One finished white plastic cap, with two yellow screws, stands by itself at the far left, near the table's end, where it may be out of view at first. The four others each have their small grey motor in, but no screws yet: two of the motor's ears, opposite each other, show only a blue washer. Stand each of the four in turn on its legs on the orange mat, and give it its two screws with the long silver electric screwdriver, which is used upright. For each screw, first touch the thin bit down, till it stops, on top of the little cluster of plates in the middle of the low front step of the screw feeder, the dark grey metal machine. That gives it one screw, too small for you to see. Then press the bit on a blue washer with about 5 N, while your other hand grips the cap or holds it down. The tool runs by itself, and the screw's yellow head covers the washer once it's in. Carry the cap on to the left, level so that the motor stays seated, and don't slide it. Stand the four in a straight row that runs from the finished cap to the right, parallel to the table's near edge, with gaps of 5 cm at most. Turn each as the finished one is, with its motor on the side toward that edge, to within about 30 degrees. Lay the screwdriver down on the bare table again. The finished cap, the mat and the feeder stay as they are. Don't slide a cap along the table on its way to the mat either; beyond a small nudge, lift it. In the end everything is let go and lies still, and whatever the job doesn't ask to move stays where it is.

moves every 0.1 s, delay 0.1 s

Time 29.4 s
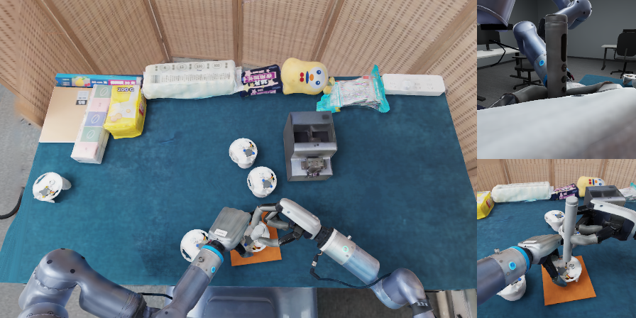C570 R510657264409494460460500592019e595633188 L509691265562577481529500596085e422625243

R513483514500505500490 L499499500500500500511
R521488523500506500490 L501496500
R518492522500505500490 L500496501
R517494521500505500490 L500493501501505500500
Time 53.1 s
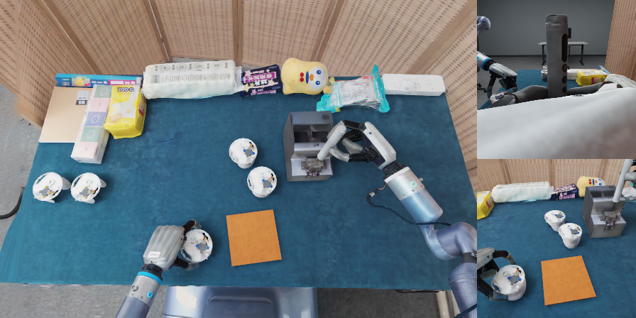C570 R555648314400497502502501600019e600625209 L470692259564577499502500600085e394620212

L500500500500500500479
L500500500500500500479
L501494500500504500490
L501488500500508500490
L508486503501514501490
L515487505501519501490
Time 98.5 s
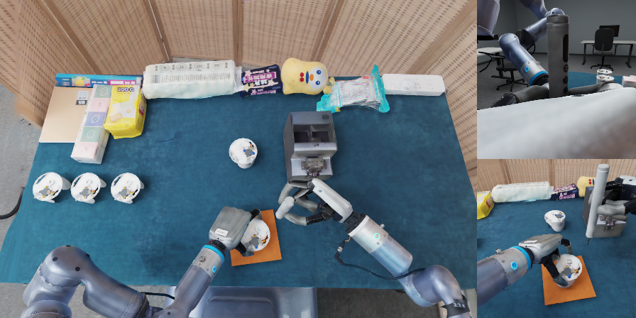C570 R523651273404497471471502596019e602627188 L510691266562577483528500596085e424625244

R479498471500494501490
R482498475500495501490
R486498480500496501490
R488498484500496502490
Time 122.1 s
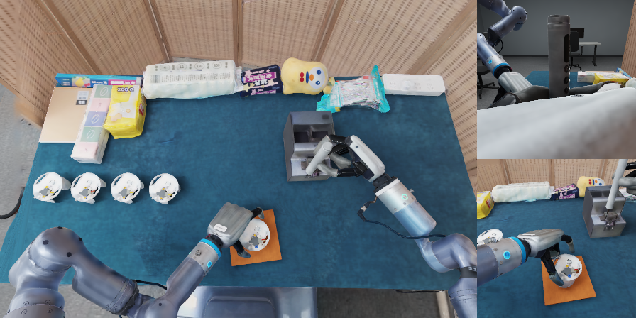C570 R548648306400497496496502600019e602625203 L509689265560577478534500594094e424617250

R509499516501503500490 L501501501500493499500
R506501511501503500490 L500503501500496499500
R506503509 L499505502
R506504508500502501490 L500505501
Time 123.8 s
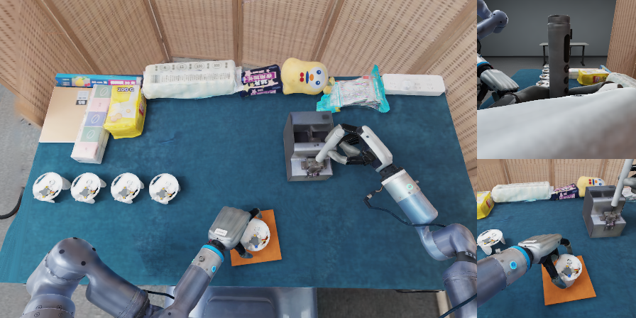C570 R555652313400496501501501600019e598626210 L509692266562577482528500596094e427622247

hold
hold
R497492496 L500500500500500500463
R494483492500498499490 L500500500500500500463
R488485481500495500490 L500500500500500500480
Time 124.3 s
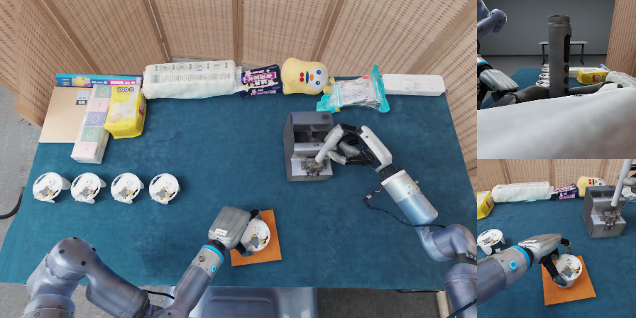C570 R553650312400497501501502600019e600626207 L509691266562577482528500596085e427622247

R482492474500494500490 L500500500500500500480
R480497472500494501490 L500500500500500500480
R481497473500494501490
R480498471500493501490 L500501500
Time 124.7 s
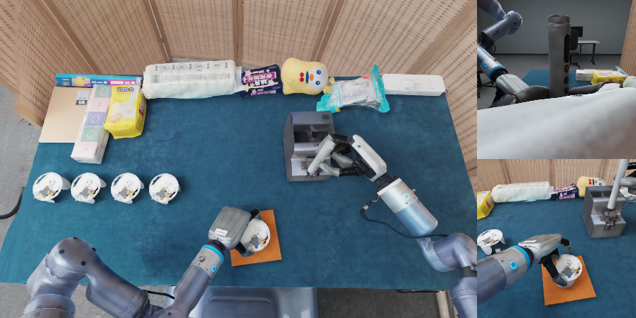C570 R546648302400498493493502600019e602625201 L509691266562577482528500596085e427622247

R479498470500493501490
R479498470500494501490
R479499470500494501490
R479500471500494501490
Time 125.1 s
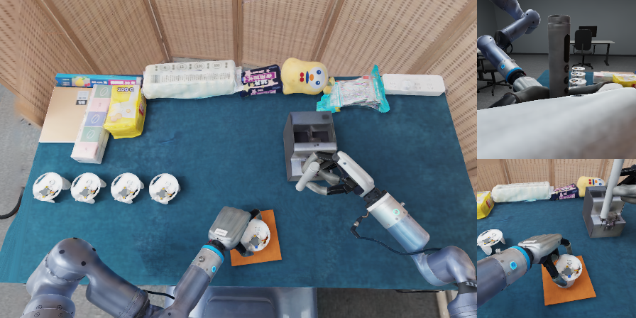C570 R537649290401498484484502599019e603626195 L509691266562577482528500596085e427622247

R478499471500493501490
R478498470500493501490
R479499470500494501490
R479499470500494501490
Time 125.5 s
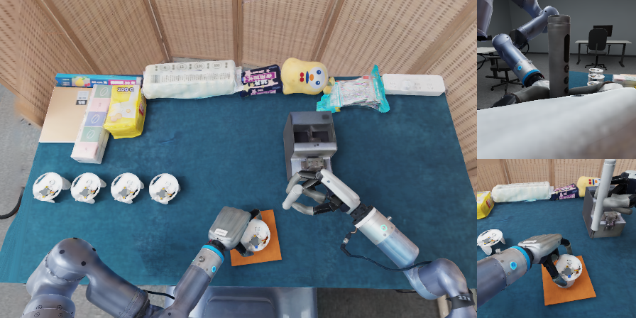C570 R527650278403498475475502597019e603626190 L509691266562577482528500596085e427622247

R478499470500493501490
R478498470500493502490
R480499472500494502490
R482498476500495501490
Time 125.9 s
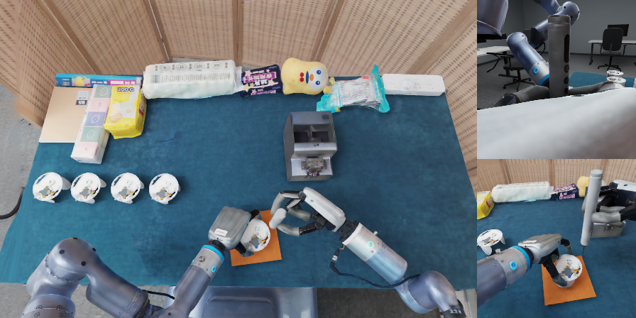C570 R519651267406498467467502594019e602627186 L509691266562577482528500596085e427623247

R485498480500496501490
R488498484500497501490
R493497490 Le503497504
R494499492500498501490 Le503497504
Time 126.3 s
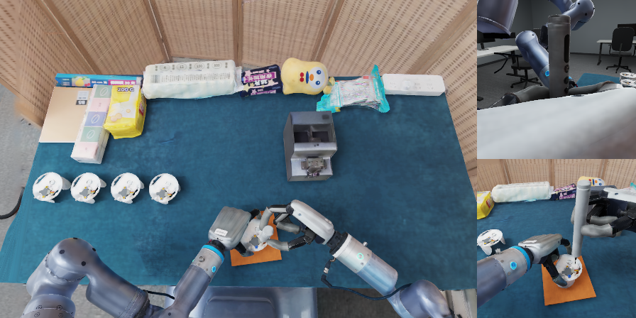C570 R514651261407498463463502593019e602628184 L509691266562576482527500596085e427622247

R494502492
R494502492500498502490
R496501493
R496500494500498501490
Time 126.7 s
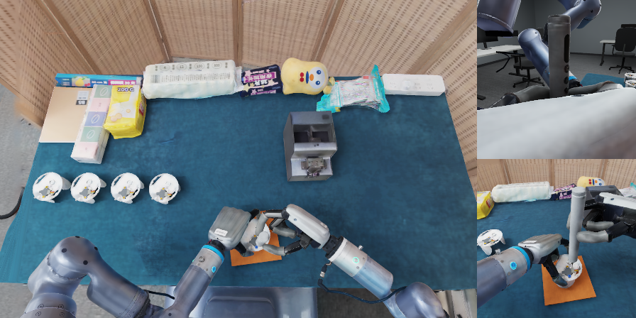C570 R512653258408498461461501592019e601628183 L509691266562576483527500596085e427622248

R497500496
R499501498
R499502499
R498501499
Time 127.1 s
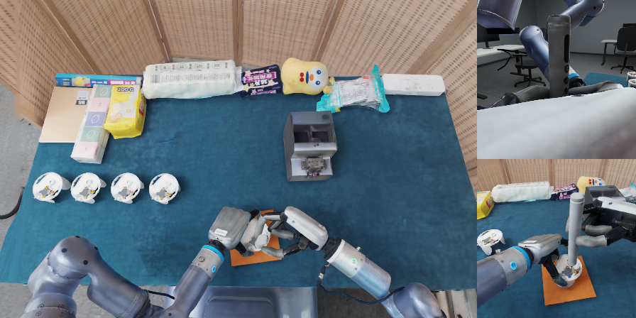C570 R512654258408498461461502592019e600629183 L509691266562576483528500596085e427622248

R498499498
R499497498
R499497499
R499497499
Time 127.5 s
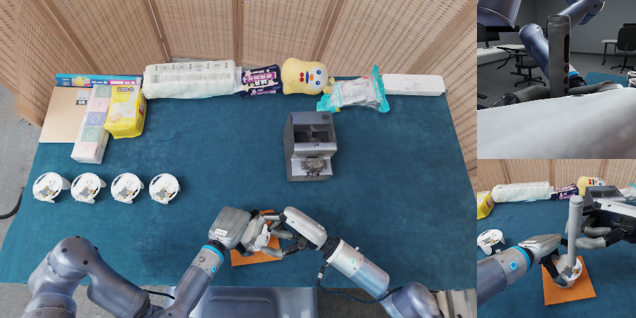C570 R512655258408498460460501592019e600630183 L509691266562576482528500596085e427622248

R499497499
R499496499
R499497499
R499498499
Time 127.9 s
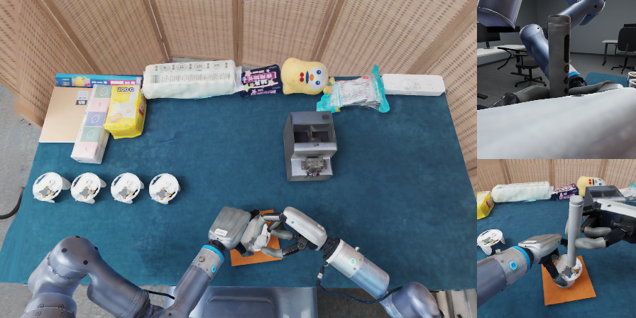C570 R511655258408497460460501592019e599630183 L509691266562576482528500596085e427622248

hold
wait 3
R500502499
R500504497
R501506498
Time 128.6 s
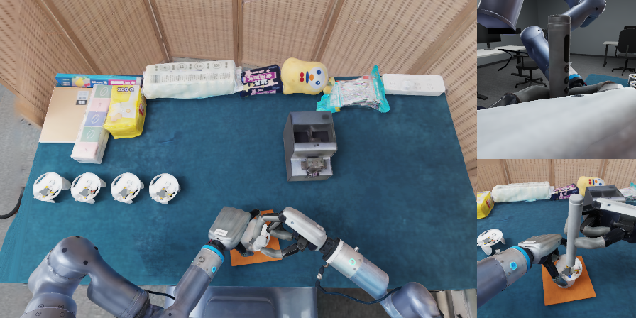C570 R511655257408497460460501592019e599630183 L509691266562576482528500596085e427622248

R501506499
R500506500
R500506500
R501506500
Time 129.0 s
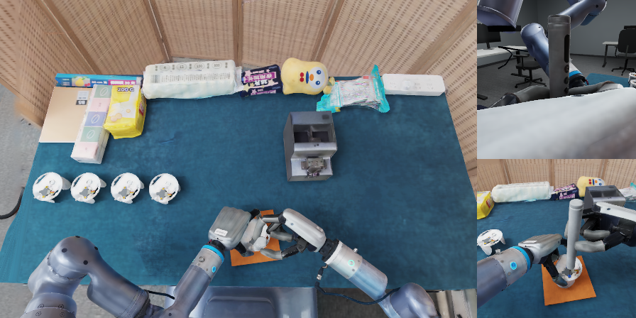C570 R511657257408496460460501592019e598631183 L509691266562576482528500596085e427622248

R501505500
R501505500
R501505500
R501505500
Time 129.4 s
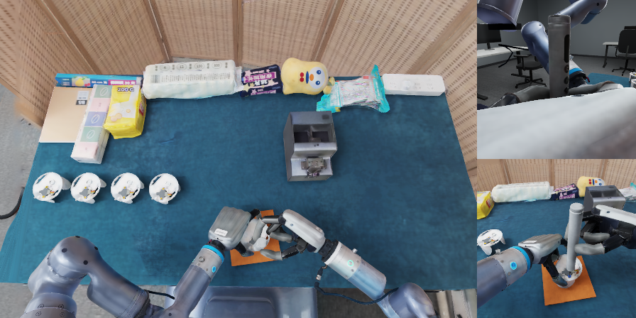C570 R511658257409496460460501591019e598631183 L509691266562576482528500596085e427622248

R502506500
R503508501
R503509501
R503509501
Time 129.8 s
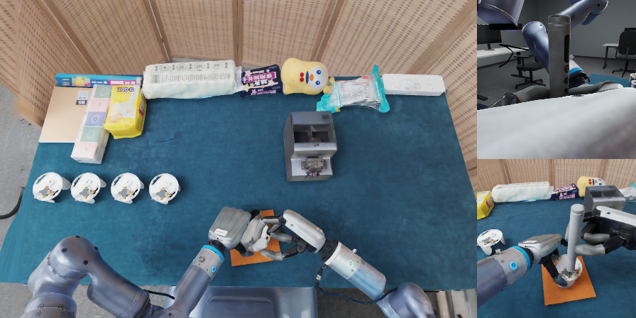C570 R512658256409495459459500591019e597632183 L509691266562576482528500596085e427622248

R500500500500500500490
hold
hold
hold
